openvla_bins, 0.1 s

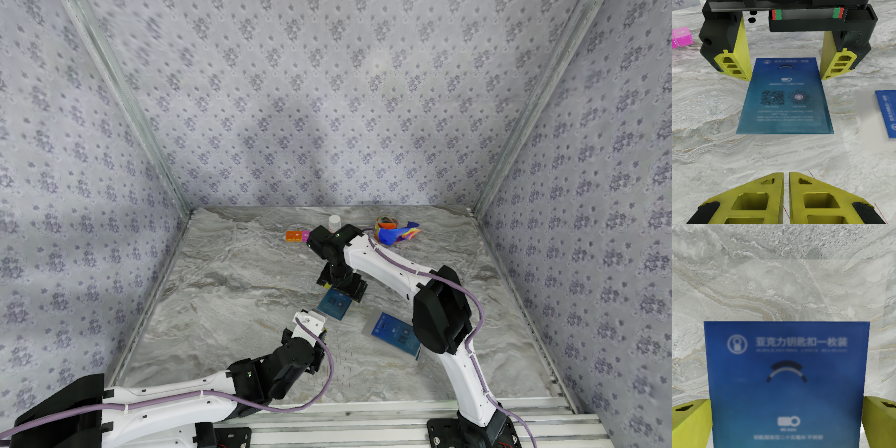R 17 193 818, 2 62 78, 89 34 -30, 75. L -44 257 706, 40 -28 87, 89 35 -29, 0. Camera 811, 1 -68 -73

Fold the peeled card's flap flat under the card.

128 128 128 128 128 128 176 128 128 128 128 128 128 0
